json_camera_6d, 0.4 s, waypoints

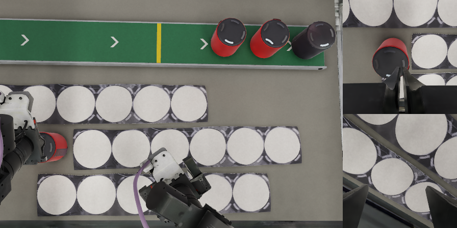R 9 183 749, -28 -28 92, 83 -56 9, 91. L -314 64 704, -3 -38 92, 100 -3 2, 5. Camera 878, 3 -10 -99
{"right": {"position": [0.009, 0.183, 0.749], "rotation": [-0.486, -0.783, -0.388, 0.826, -0.556, 0.087], "gripper": 0.091}, "left": {"position": [-0.314, 0.064, 0.704], "rotation": [-0.016, -0.924, -0.383, 0.999, -0.025, 0.020], "gripper": 0.005}}

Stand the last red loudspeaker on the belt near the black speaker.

{"right": {"position": [-0.051, 0.164, 0.744], "rotation": [-0.445, -0.743, -0.500, 0.829, -0.553, 0.083], "gripper": 0.091}, "left": {"position": [-0.356, 0.032, 0.699], "rotation": [0.025, -0.903, -0.428, 1.000, 0.020, 0.017], "gripper": 0.004}}
